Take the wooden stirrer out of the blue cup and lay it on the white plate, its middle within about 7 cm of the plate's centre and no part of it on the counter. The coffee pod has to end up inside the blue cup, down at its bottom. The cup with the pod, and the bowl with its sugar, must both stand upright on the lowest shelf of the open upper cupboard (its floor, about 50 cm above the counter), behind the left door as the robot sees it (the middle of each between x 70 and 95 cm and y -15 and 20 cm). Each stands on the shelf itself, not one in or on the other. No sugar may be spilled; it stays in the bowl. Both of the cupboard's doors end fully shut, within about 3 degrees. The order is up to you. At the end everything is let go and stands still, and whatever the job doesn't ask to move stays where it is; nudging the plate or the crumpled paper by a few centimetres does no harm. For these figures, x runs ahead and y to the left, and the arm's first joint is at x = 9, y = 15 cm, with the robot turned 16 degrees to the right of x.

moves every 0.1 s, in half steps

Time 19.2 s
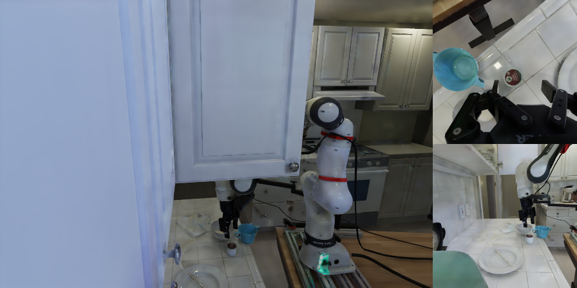C515 R518668476514599490448499415078e600527472

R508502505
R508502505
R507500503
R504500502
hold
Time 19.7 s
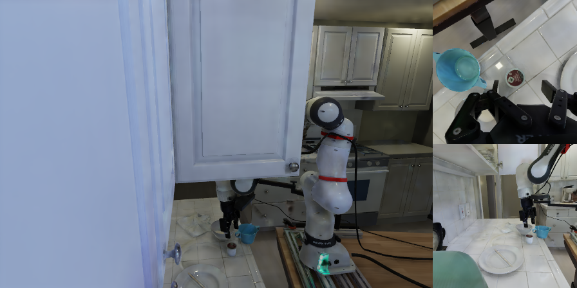C515 R519668477514599491448500415078e599527472

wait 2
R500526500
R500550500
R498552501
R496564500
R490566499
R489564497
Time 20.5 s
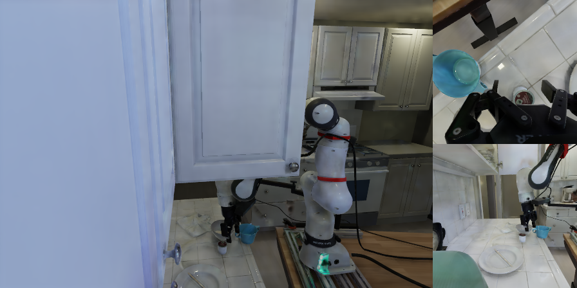C515 R520675478515599492447501415078e594528471

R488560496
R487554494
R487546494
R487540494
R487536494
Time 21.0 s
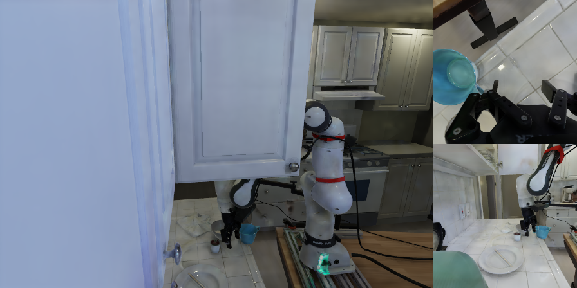C515 R520682478515598492447502415078e587530470

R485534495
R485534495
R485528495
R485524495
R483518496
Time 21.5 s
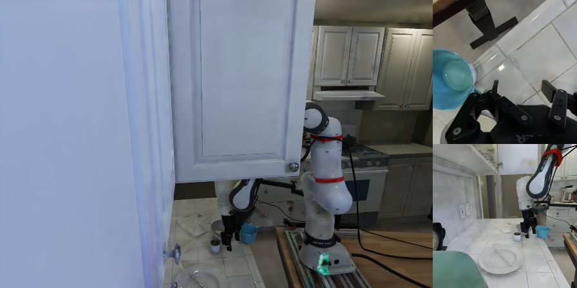C515 R521685478516598492447502415078e584531470

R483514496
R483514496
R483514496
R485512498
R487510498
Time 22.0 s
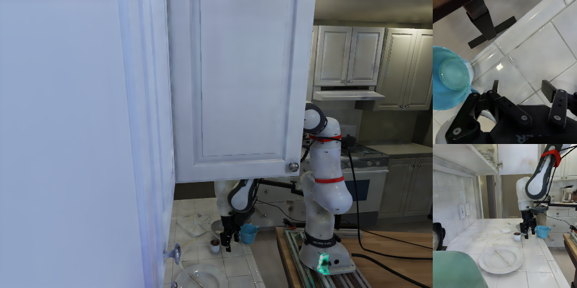C515 R519686477515598491447500415078e582531469

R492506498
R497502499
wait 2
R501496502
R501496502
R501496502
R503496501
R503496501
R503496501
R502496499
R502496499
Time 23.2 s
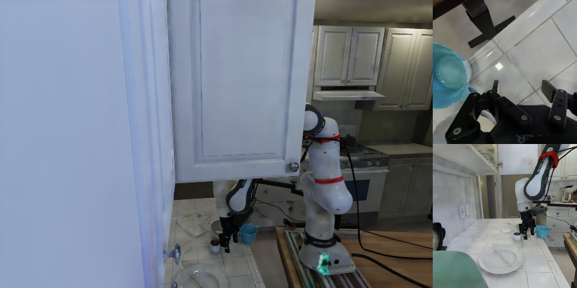C515 R518687477515598491448500415078e580532469

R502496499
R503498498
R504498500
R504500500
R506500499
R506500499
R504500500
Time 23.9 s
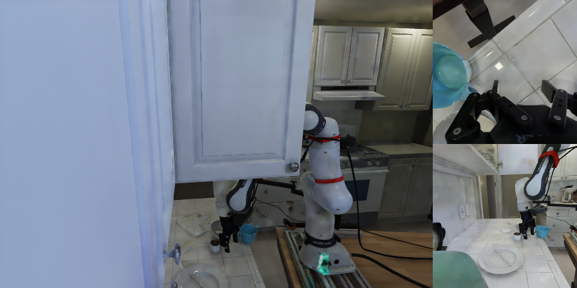C515 R518687477515599491447500415078e581532469

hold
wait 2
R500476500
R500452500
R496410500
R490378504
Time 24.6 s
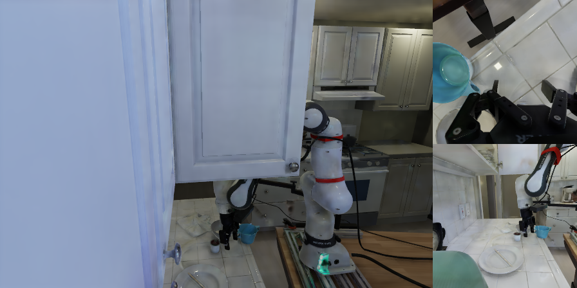C515 R518681477515598490449499414078e586530470

R485392507502488499500
R480418510502474499500
R480454513503462498500
R479480515505452497500
R474494519506448494500
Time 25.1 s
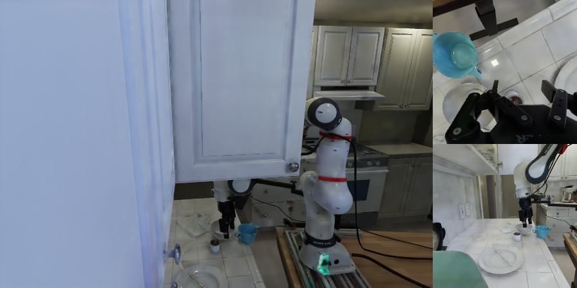C515 R515668477514599492466497406079e597527472

R469498519506446494500
R463502520506446494500
R459506521507446493500
R456508520507446493500
R456508520507446493500
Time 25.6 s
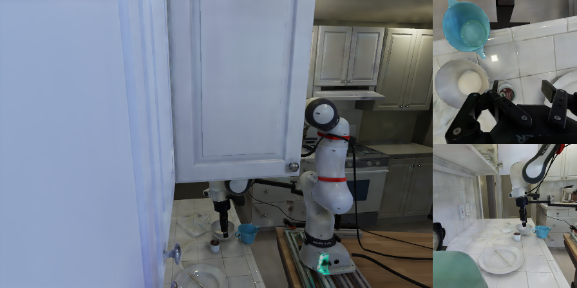C515 R511667478515599497498497400079e594528471

R454508521507446493500
R456508520508446495500
R464508518506460494500
R466508514506464494500
R466508514506466494500
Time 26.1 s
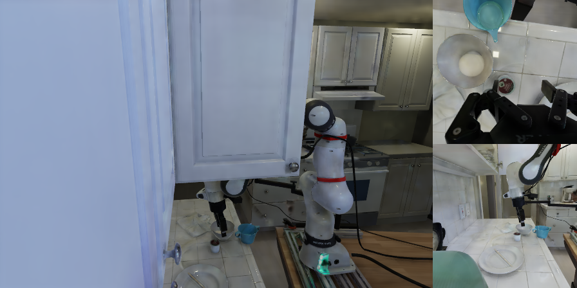C515 R506667480515599501525498403079e590529470

R466506514507466496500
R466506514507466496500
R466508514507464496500
R470508512507470496500
R471508511507478496500
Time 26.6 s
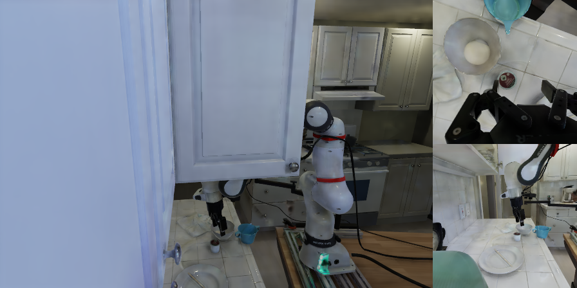C515 R503667481514599504543498410079e588529469

R476508510507486496500
R479508508507492496500
R482508509507494496500
R484508508507496496500
R484508508507496496500
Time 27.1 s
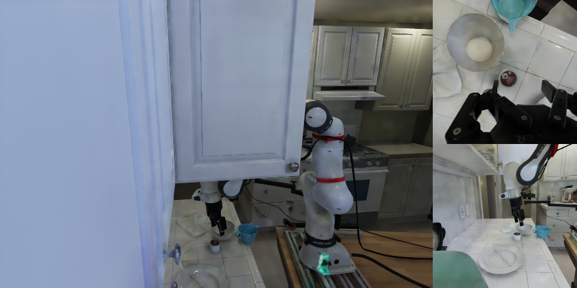C515 R502667481514599506547499412079e586530469

R485506507505498497500
R490506506
R496502505
R500500504
R502498503
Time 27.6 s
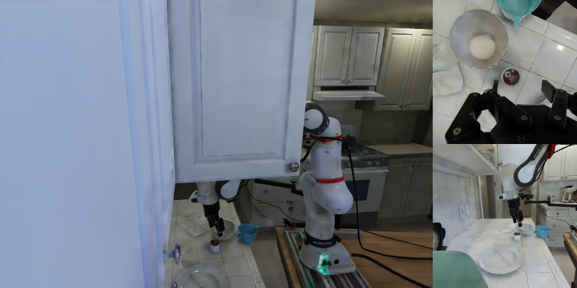C515 R500669482516598508548500413079e583531468

R504496502
R503496501
R503496498
R503496498
R503496498
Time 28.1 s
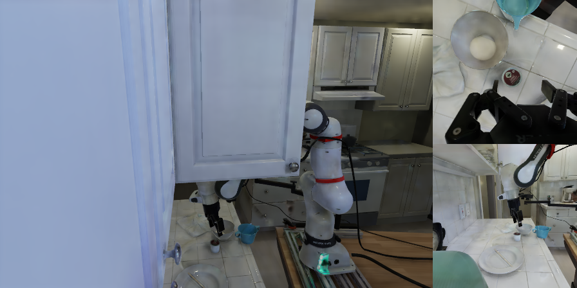C515 R500669482516598508547500412079e583531468

R503496498
R503496498
R503496498
R504498500
R504500500
R504502500
R504502500
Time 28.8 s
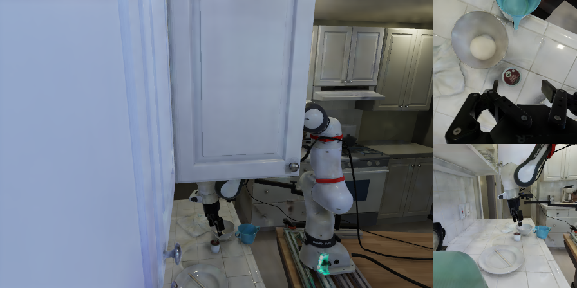C515 R500668482515598508547500412079e584531468

R504502500
hold
hold
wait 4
R495528508
R491552512
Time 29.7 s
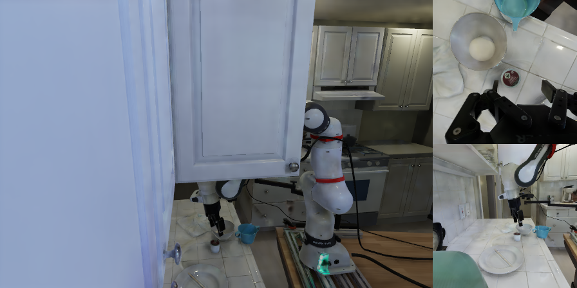C515 R501669482516598508547500412079e584531468

R490554514
R489566512
R485568507
R486566504
R487560501
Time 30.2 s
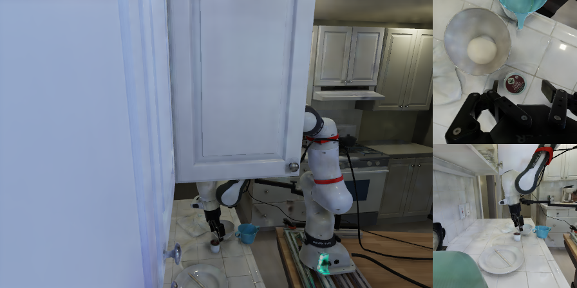C515 R502677484516598509547501412079e578533468

R486554500
R486544500
R485540498
R485536495
R485536495
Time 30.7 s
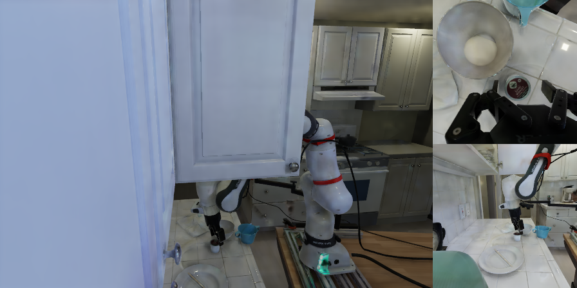C515 R502683485516598510547501412079e574535467

R485536495
R485532495
R485526495
R485520498
R483516496
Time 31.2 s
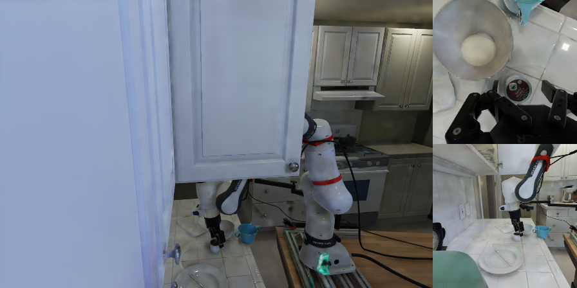C515 R502685484516598510547501412079e572536467

R483514496
R485514498
R488510500
R491506501
R494502501
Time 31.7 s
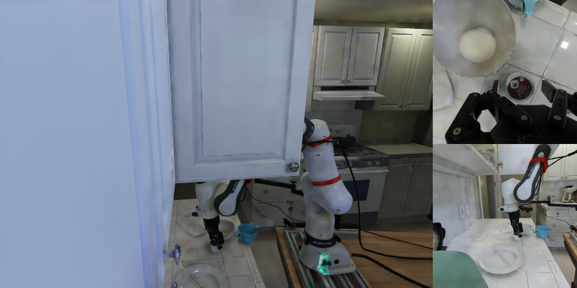C515 R500687484515598508547500412079e570537467

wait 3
R504498500
R504498500
R504498500
R504498500
R503498498
R503498498
R503498498
R504498500500500500460
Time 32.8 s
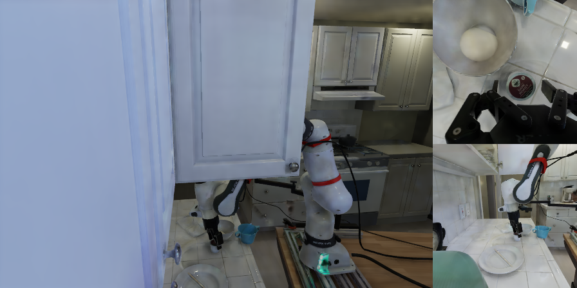C515 R499687484515599508548500412077e569537466

R504498500500500500460
R504498500500500500460
R504498500500500500460
R504498500500500500460
R504498500500500500460
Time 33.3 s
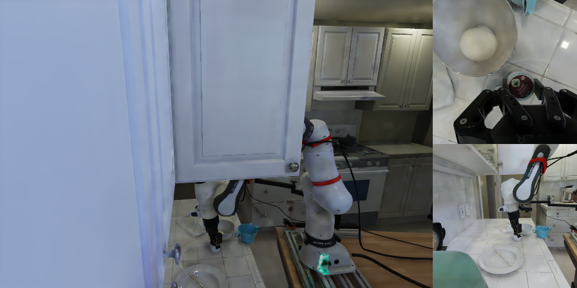C515 R499687484515599508548500412050e569537466

R503498501500500500460
R503498501500500500460
hold
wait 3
R498472501
R498448501
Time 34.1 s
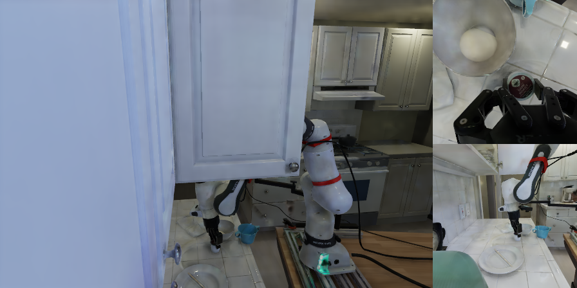C515 R500686484515599508547500412050e571536467

R507404503
R514370508
R543382523
R566406534
R587438542
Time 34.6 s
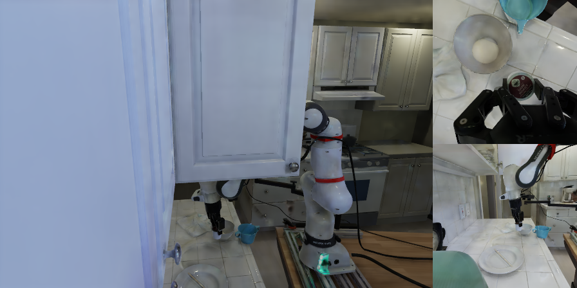C515 R503668486514599507548499412050e586530470

R601468545
R603486544
R603494544
R575496534
R572494533
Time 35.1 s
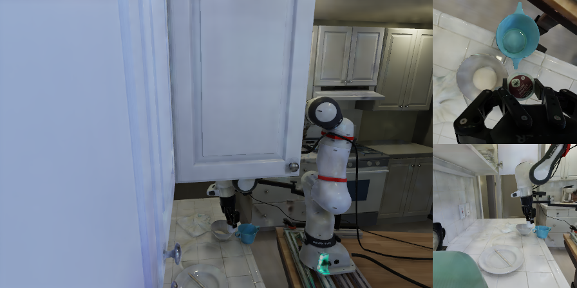C515 R520666493516598507547499412050e601527473

R572494536
R574494539
R562494535
R554494530
R544494525
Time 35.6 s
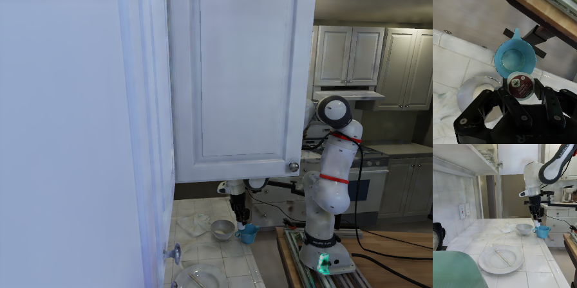C515 R532666498516598507546499411050e612527475

R538496523
R533496522
R525496522
R523496521
R513496518
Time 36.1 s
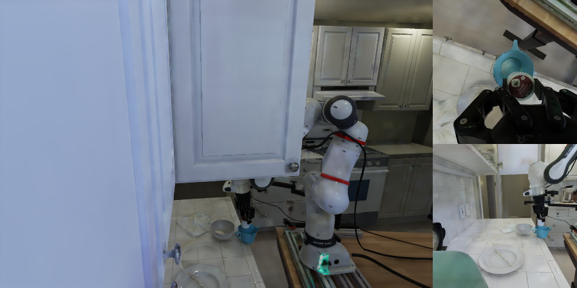C515 R538665501515599507547499412050e618527475

R513498518
R516498518
R517498520
R514498519
R511496517
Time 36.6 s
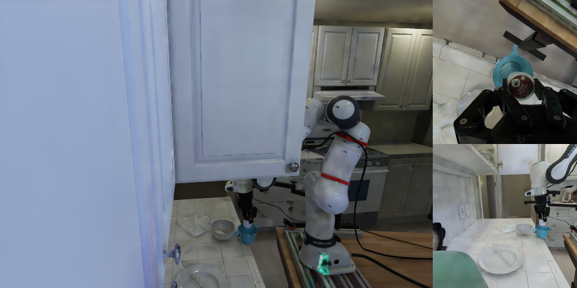C515 R540666502515599507547499412050e620527475

R507496515
R504498514
R503498512
R501498513
R502498511
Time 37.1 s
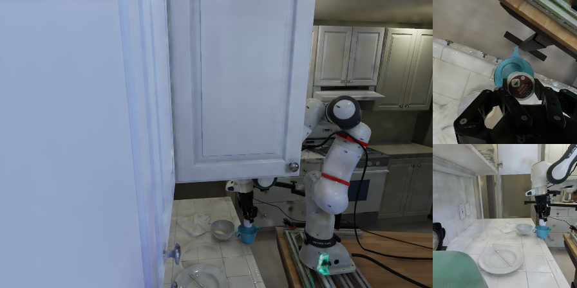C515 R541665503515599508547500412050e621527475

R500498507
R498498504
hold
hold
hold
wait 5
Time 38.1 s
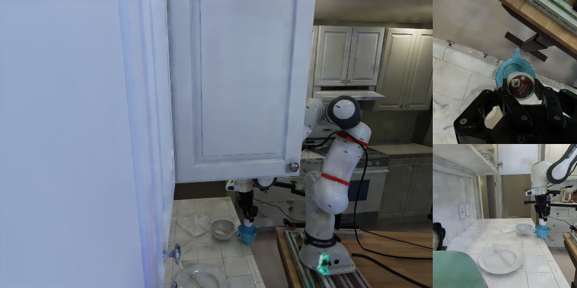C515 R541665503515599508548500412050e621527475

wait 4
R500526500
R500548500
R500550500
R497560499
R497560499
